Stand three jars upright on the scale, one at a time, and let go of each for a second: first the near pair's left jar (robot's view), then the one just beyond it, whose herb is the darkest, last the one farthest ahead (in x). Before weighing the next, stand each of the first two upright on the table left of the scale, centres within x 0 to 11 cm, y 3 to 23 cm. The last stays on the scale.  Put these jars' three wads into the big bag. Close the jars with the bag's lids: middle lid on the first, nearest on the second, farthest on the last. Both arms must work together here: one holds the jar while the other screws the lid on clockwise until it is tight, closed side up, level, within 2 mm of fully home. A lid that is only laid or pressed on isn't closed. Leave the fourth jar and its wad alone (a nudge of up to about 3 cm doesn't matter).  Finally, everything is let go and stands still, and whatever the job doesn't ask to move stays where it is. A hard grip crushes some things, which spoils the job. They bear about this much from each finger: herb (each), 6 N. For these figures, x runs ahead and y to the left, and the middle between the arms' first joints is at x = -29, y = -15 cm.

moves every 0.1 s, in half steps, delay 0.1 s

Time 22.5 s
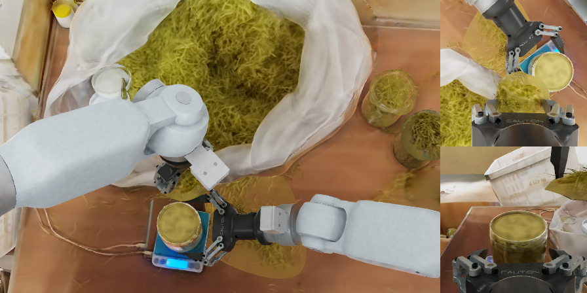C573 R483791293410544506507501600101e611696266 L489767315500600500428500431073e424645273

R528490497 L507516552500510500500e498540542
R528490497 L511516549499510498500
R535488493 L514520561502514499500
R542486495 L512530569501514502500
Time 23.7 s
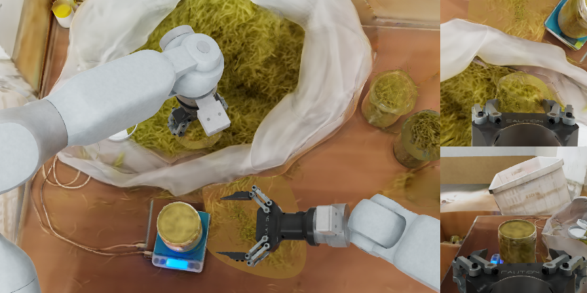C573 R501777292408538507508500600101e625693242 L494786344500600500412500453073e431669294

R501434498502502514500 L504542509500504500500
R502434499502502514500 L501552502498506501500
R499458498502500508500 L501532502e491536515
R499466498502502506500 L499524504e485534512
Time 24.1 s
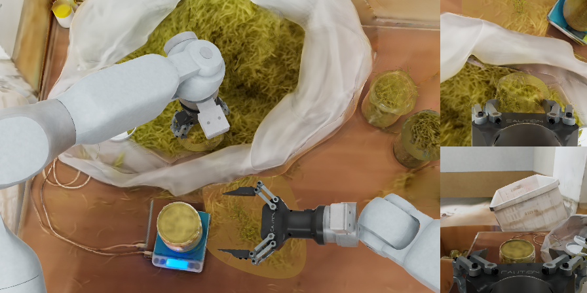C573 R502765292405529508509500600101e627693235 L495794345500600500410500457073e431676298

R499464496500502508500 L502522501
R499466498500500508500 L501524502500502500500
R499472498 L501520502
R500476500501500504500 L500518500e491524506
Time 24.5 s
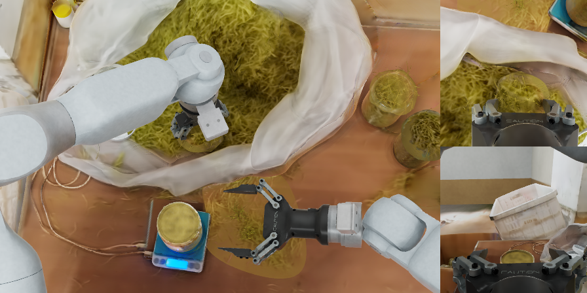C573 R502759292404525509509501600101e629693232 L495798345500600500410500457073e430681299

R498482499 L500514500e489524507
R498486499501500504500 L502510499
R499486498e505512488 L501508502500502500500
R499486498e505512486 L501510502
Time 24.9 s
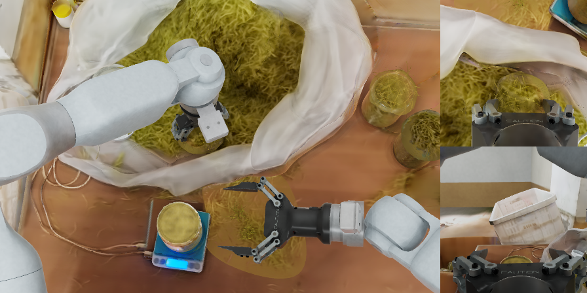C573 R502755292403523509510500600101e629693230 L495801346500600500409500458073e429684300

R499486496501500504500 L502510499
R499488496 L502510499e491520504
R499494496 L500506500e488518503
hold
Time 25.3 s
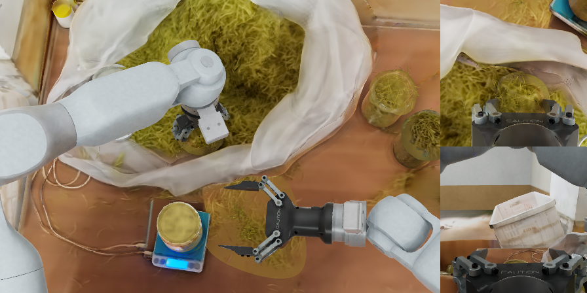C573 R502753292403521510510500600101e630695228 L495803346500600500409500459073e429686301

hold
hold
R498500499542490495500 L500500500500500500524
R498500501587482492500 L500500500500500500524
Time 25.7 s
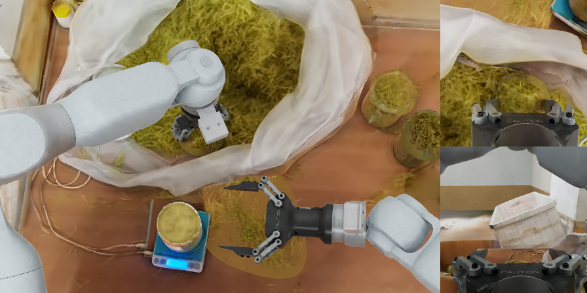C573 R502753292403521509508493599101e630695228 L495803346500600500409500459076e428686301

R498496501599478493500 L500470500500500500518
R499496498597478491500 L498440501500500500505
R500496500555488496500e506528484 L502454501e483488492
R498496499555488498500e508532483 L492464500500496500460e482494494
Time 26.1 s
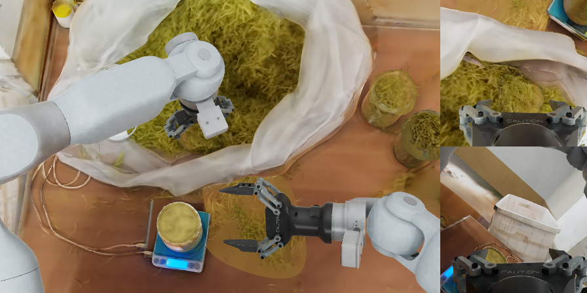C573 R502753292403522510492433574101e631697227 L494795346500600501409500458096e426683300

R499502498587482492500 L481456497496490501460
R497496497599478491500 L465448509494482502460
R497494495603476492500 L448458514490474503463
R497496495567484495500 L460478512494482502475
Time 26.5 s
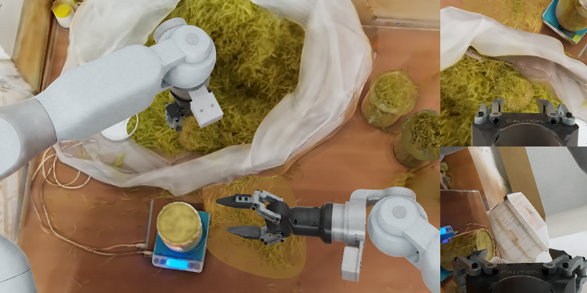C573 R502753293403522510481405523101e632703224 L489787346499600496413497450050e423681298

R499498496565484496500 L458482515496482501487
R499498498581482494500 L445480510490474503500e493478489
R500498500559488495500 L448480515493476504500e499474488
R499498498561486495500 L447482518495478505500
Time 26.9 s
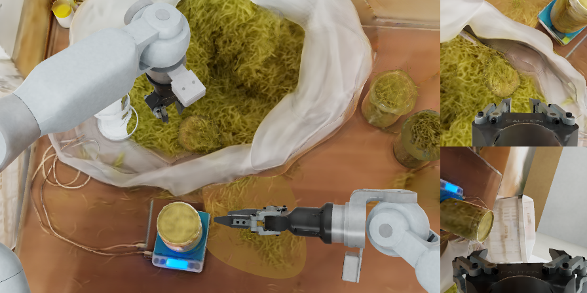C573 R502753292403521510477408469101e632705222 L479782349499600491423493437031e419679296

R498498499583482493500 L441484511491474504500
R498498499559488495500 L452488513492478502500
R499500496559486495500 L453490516492476502500e503486495
R499500498583480493500 L441492513490472503500e507484496
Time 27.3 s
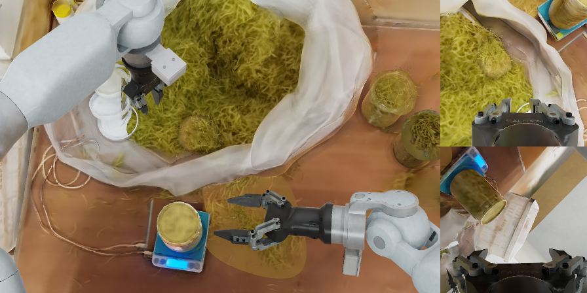C573 R502753292403521510478435427101e632706222 L470779351499599485434488426031e417678295

R499500498557488496500 L447492518495478505500
R500500500559488495500 L448498515493478504500
R500500500582482491500 L441500513490472503500
R499498498557486496500 L450504513493478504500e504498501
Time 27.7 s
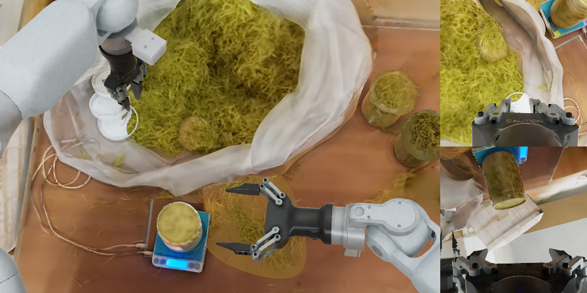C573 R502753292403521510487484402101e632706221 L459778353500598479448481416031e418677295

R499500498516496500500 L454502512495480503500e513496503
L454502514493478504500
L446504514493476504500
L470506510496486501500
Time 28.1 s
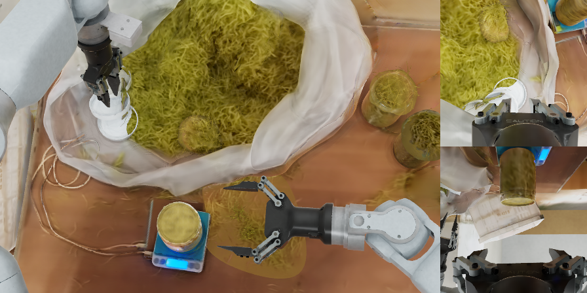C573 R502753292403520509490500400101e632706221 L449778356501596473463476410031e418678296

L477502506498490501500e513496503
L477502506496490501500e517494504
L471502509497490505500
L479504506499492502500
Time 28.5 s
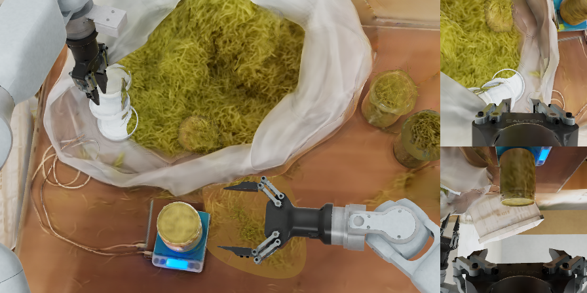C573 R502753292403520509490500400101e632706221 L444779357503596471471473408031e420679296

L485504504498494501500
L486504504498494501500e524494504
L485502504499494502500
L485500504499494502500
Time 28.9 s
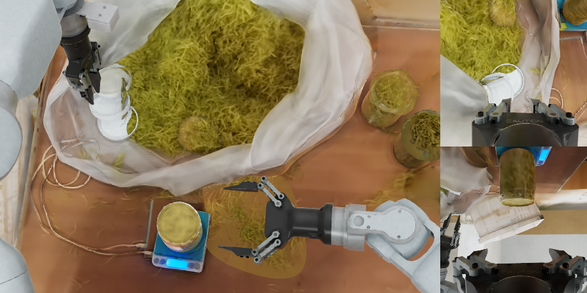C573 R502753292403520509490500400101e632706221 L441780357505595469475472407031e423678297

L486500504499494502500e530494505
L488500503
L493500504
hold
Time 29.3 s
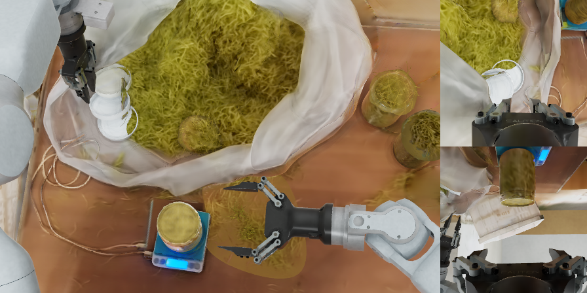C573 R502753292403520509490500400101e632706221 L439780358504595469478470407031e426677297

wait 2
L498504501505510503500
L499508498509522504500
L504510493508526506500
L503512489508526506500
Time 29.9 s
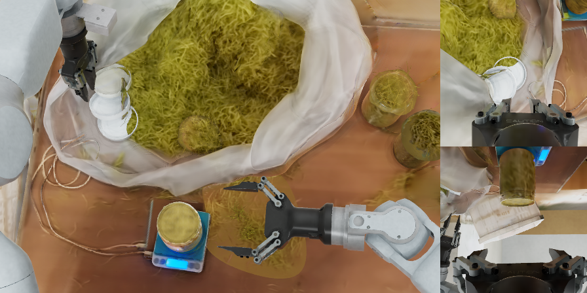C573 R502753292403520509490500400101e632706221 L438780359500596474470475408031e427674296

L504512491510526506500
L501510489510526506500
L503512487508526506500
L501512487508526506500
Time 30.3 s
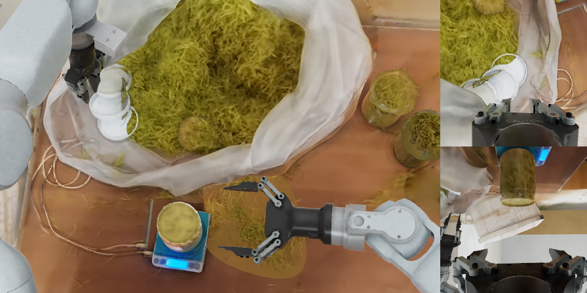C573 R502753292403520509490500400101e632706221 L439782358491598482454480413031e428668293

L501514489510530508500
L501514489510534508500
L504516484510536508500e483478482
L500518485513534509500e473482482
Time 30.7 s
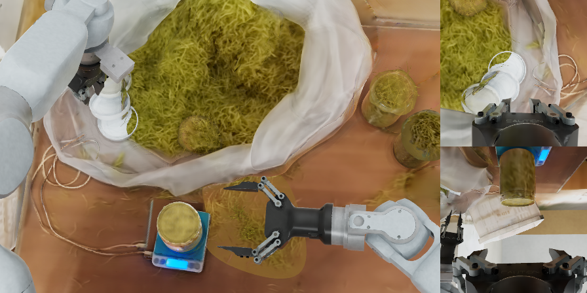C573 R502753292403520509490500400101e632706221 L438784358483598494437484424031e430662290

L509520485512532505500
L509518485509530504500
L503518489507524504500
L497518490505520505500e476502496
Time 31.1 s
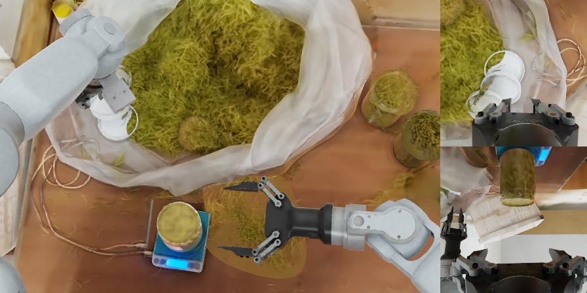C573 R502753292403520509490500400101e632706221 L439787358479597508422488439031e426659287

L498518492503514505500e473510499
L502518491502510501500
L503520495502508499500
L498520499
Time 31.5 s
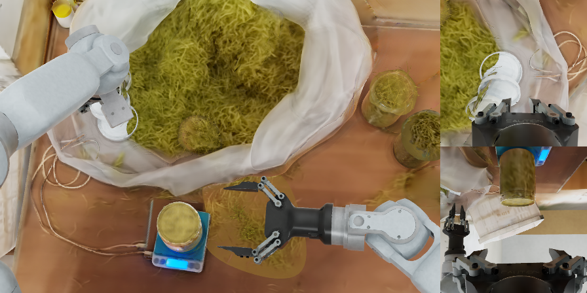C573 R502753292403520509490500400101e632706221 L438790357477596514416488447031e423660287

L492528500
L490534501
L492522502e482522509
L495518503e481520507
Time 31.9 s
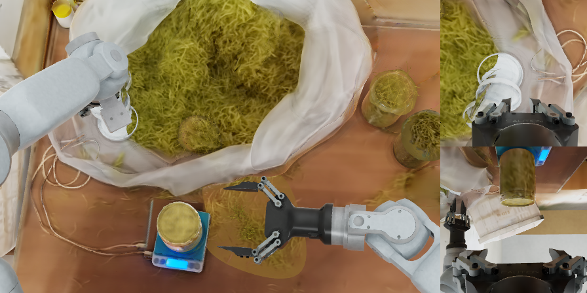C573 R502753292403520509490500400101e632706221 L437796357477596514416488447031e423662288

L499518504
L499518502
L497512503
L497510503
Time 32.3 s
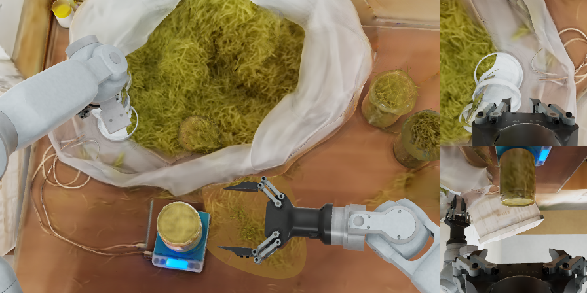C573 R502753292403520509490500400101e632706221 L437799358477596514416488447031e421665290

L496512501
L496514501
L494514502
L495510503e488514503
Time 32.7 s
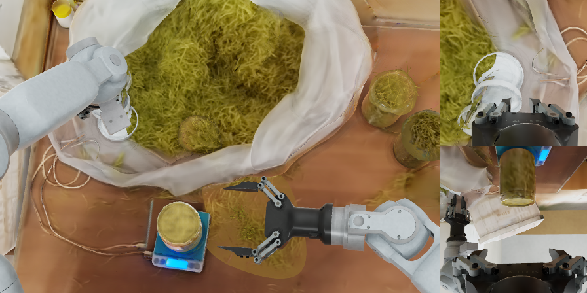C573 R502753292403520509490500400101e632706221 L436801358478596514416488447031e421667291

L496506501501500502494e488510501
L502502499500500500494
L504500499500500500488
L501500498500500500488
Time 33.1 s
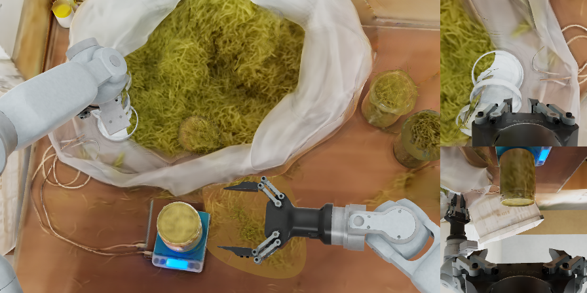C573 R502753292403520509490500400101e632706221 L436802358477596514416488447025e419668291

L501500498500500500488
L501502498500500500490
L500500500500500500492
L500500500500500500494
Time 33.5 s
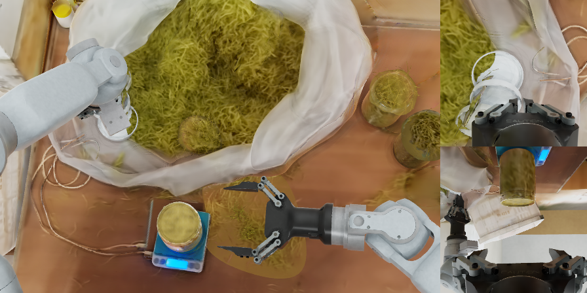C573 R502753292403520509490500400101e632706221 L436802358477596514416488447008e419668291

L500500500500500500495
hold
hold
hold
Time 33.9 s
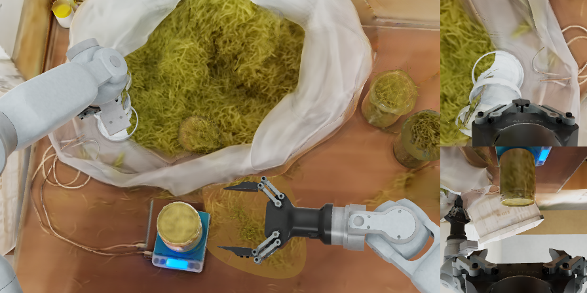C573 R502753292403520509490500400101e632706222 L436802358477596514416488447001e419668291

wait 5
R492500517 L500488492
R484500533 L500474484
R478498541 L499458473501500498500
R478498543 L499450465503500495500
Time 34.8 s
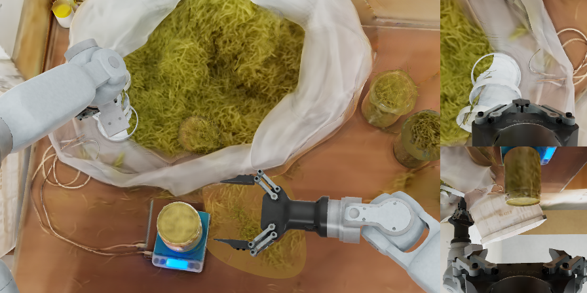C573 R500753296403521509490499400101e631706227 L436799356477596515416488447001e418665288

R479498538 L502446460505500495500
R482500536 L505444457505500495500
R488500526 L506460466503500495500
R488498526 L512460468504498493500e463480460
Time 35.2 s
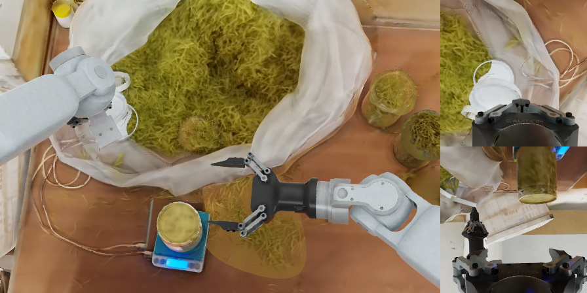C573 R496753303403521509490500400101e629705236 L437787349481596518415493447001e411657279

R485498529 L520452464508498490500e455478452
R484498527 L524454471508500490500
R484498527 L526458466506500492500
R483498531 L531452461508498490500
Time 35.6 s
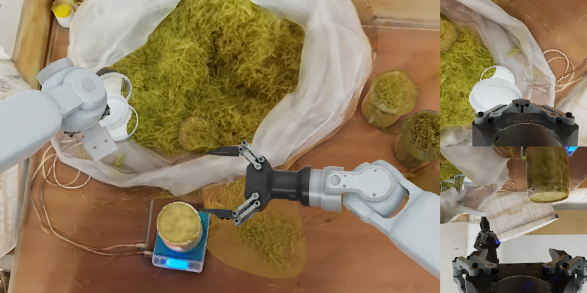C573 R493753309403521509490499400101e627705242 L440778343486596523416501446001e404652270

R486498526 L529458468508500490500
R493500514 L529470461508500490500
R497498503 L538468455510498489500
L537470458508500490500
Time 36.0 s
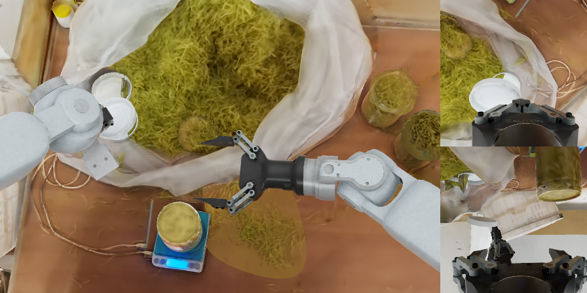C573 R491753313403521509490500400101e625705246 L446770336493596529417510445001e398649261

L538476455506500490500e471502466
L543480450508498490500e469504469
L549478442508500490500
L549482440508502490500
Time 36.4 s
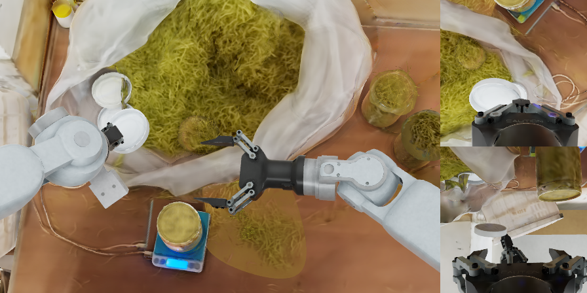C573 R491753313403521510490500400101e625705246 L454764327499594534419519444001e393648254

L548486444510500489500
L542490448508500492500
L528494464505502495500
L522494472503502495500
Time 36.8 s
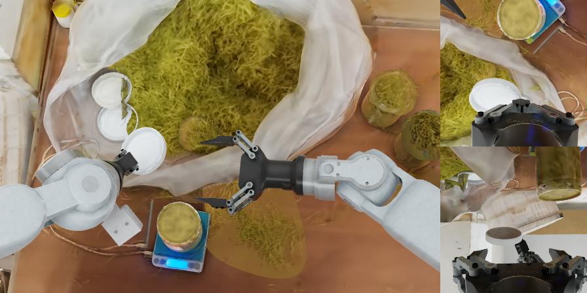C573 R491753313403520509490500400101e625705246 L462762317505592540421528445001e391648248

L522492474503500495500
L523492476503500495500
L518494481503500497500
L514496484503500497500
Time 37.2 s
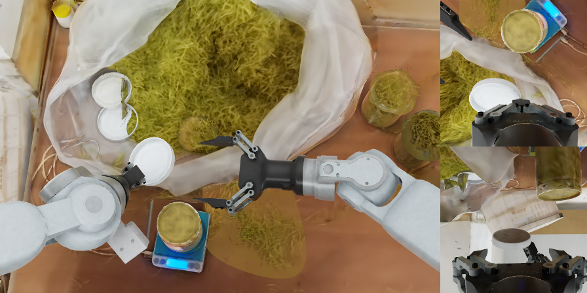C573 R491753313403520509490500400101e625705246 L466760312508591541422531446001e390648247

L513496486
L510496489501500498500
L508496492
L510498491503500497500
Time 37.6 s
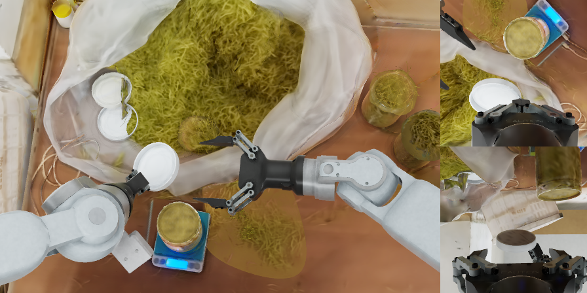C573 R491753313403520509490500400101e625705246 L468760309509590542423533446001e390648246

L510496491
L508498492
L503498497e508490492
Le508490492
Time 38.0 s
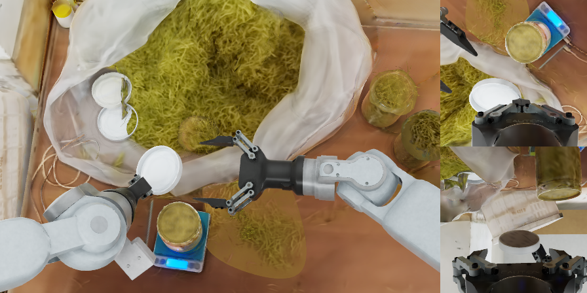C573 R491753313403520509490500400101e625705246 L470759308510589544423535446001e390647246

hold
hold
hold
R484504500501500498500
R465508501501500496500
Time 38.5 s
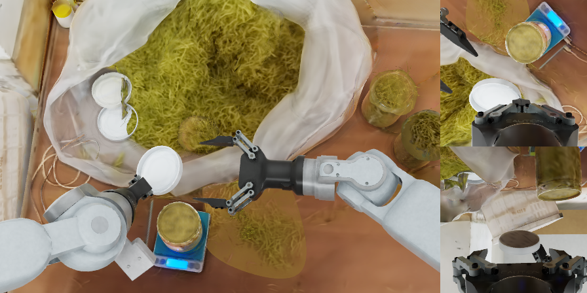C573 R491753313403521510490500401101e624704247 L470759308510589544423535446001e390646245

R453510496
R454510497499498498500
R458512498
R466510503
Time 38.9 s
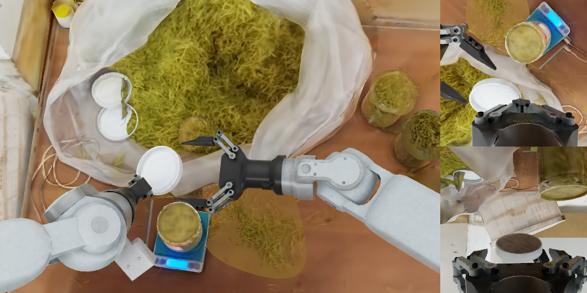C573 R482755313403523509491500400101e621704253 L470759308510589544423535446001e391646245

R472510505
R485508506
R488506503
R489506505
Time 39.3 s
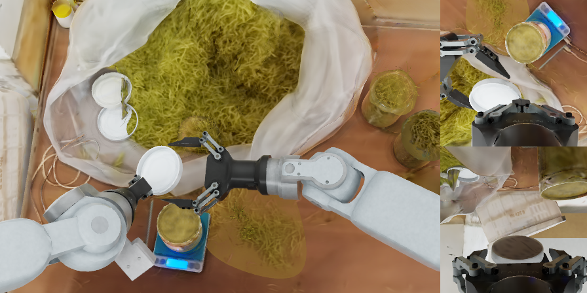C573 R476756313403523509491500400101e618705258 L470759308510589544423535446001e391646245

R486504504
R489504505
R491504504
R491504504
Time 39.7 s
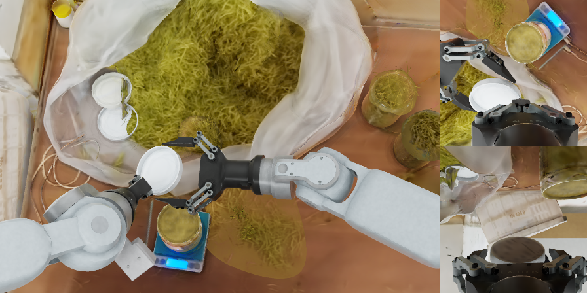C573 R474757313403523509491500400101e617705260 L470759308510589544423535446001e391646245

R491504504
R495504505
R499502504500502500494
R501502504502502499494
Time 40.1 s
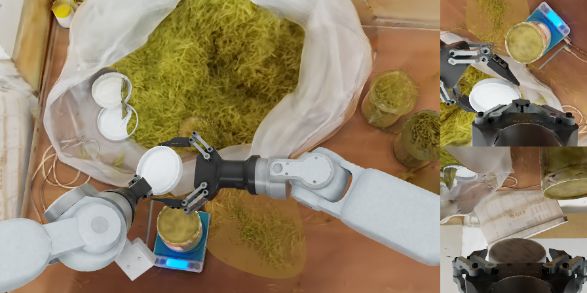C573 R472757313403523509491500400100e616705261 L470759308510589544423535446001e391646245

R502500499500500500488
R502500499500500500488
R502500501500500500488
R502502501500500500488
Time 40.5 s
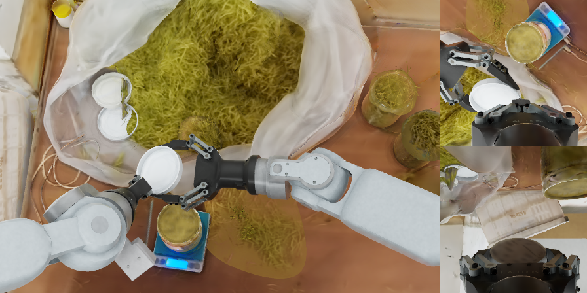C573 R472757314403523509490500400088e616705261 L470759308510589544423535446001e391646245

R501502502500500500488
R501500502500500500494
R501500502500500500494
R501500502500500500494
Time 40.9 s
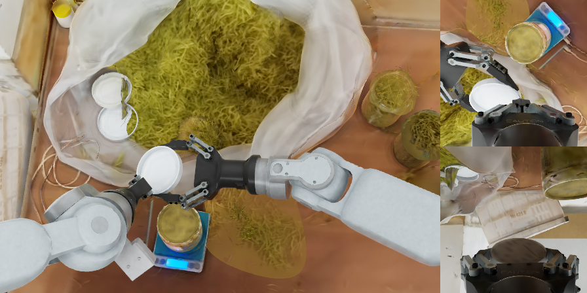C573 R472757314403523509491500400087e616705261 L470759308510589544423535446001e391646245

R501500502500500500504
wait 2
L500500500500500500530
L500500500500500500530
L500500500500500500523
L500500500500500500506
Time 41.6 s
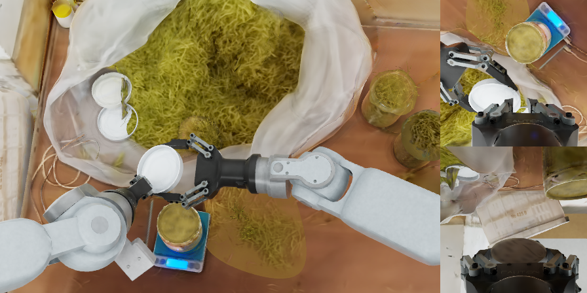C573 R472757314403523509490500400087e616705261 L470759308510589544423535447026e390646245

hold
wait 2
L497474488
L493448475
L499454480498498499540
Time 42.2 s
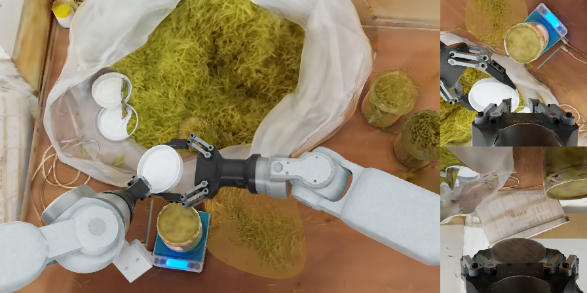C573 R472757314403523509490500400087e616705261 L469756306509590543423534446029e390646242

L498474486496494499540
R499500498457510503500 L496480491491490498540
R499500498413522508500 L495480489487486499540
R499498496402524511500 L496480491483482498530
